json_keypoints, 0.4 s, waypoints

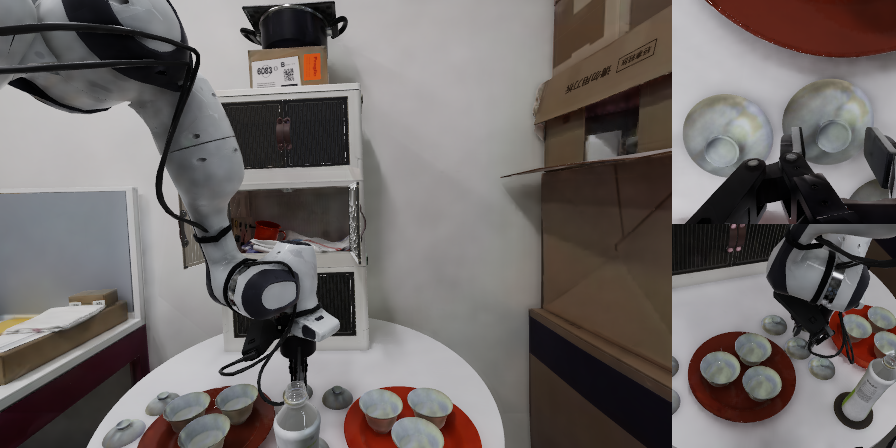R 532 -81 46, 0 1 -100, 85 52 0, 45. Camera 25 -382 459, 92 37 -6, 37 -93 -4
{"arm": {"points": [532.5, -82.5, 166.5, 504.7, -98.1, 46.4, 559.8, -64.5, 46.6]}}

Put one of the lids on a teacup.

{"arm": {"points": [535.7, -80.9, 152.4, 507.5, -97.5, 32.4, 563.0, -63.7, 32.3]}}
